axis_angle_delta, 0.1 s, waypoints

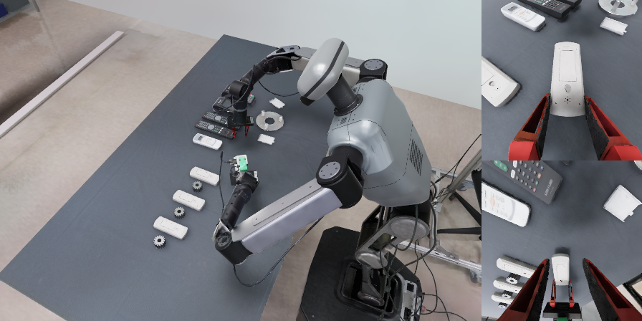R 440 -105 118, -4 7 -100, -87 -49 0, 44. L 365 41 40, 35 -61 -71, -85 -52 2, 49. Camera 25 835 1167, 26 -59 -76, -91 -40 0

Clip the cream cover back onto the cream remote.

right position: 0.3 -0.6 0.5; rotation: 0.05 0.04 -1.00 0.3; gripper: 4.5
left position: 2.0 5.3 2.2; rotation: -0.15 -0.35 0.93 7.0; gripper: 0.5
